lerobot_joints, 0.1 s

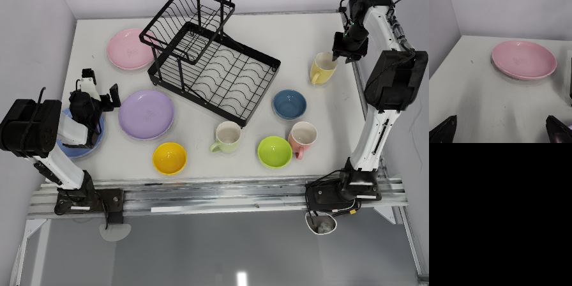R joints -5 119 106 -71 0 11, 427 -434 136, 11 -2 -99, 26 97 1, 42. L joints -4 97 16 61 -3 -4, 379 383 92, 94 -2 -34, 0 -100 4, 95. Camera -240 3 1009, 40 0 -92, -4 -100 -2
{"right_j1.pos": -4.6, "right_j2.pos": 119.1, "right_j3.pos": 106.4, "right_j4.pos": -70.8, "right_j5.pos": 0.1, "right_j6.pos": 11.2, "right_grip.pos": 44, "left_j1.pos": -4.0, "left_j2.pos": 96.9, "left_j3.pos": 16.1, "left_j4.pos": 60.7, "left_j5.pos": -2.7, "left_j6.pos": -3.9, "left_grip.pos": 100}

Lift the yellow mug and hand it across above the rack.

{"right_j1.pos": -5.0, "right_j2.pos": 119.5, "right_j3.pos": 107.1, "right_j4.pos": -71.2, "right_j5.pos": -0.2, "right_j6.pos": 11.5, "right_grip.pos": 44, "left_j1.pos": -4.0, "left_j2.pos": 96.9, "left_j3.pos": 16.1, "left_j4.pos": 60.7, "left_j5.pos": -2.7, "left_j6.pos": -3.9, "left_grip.pos": 100}
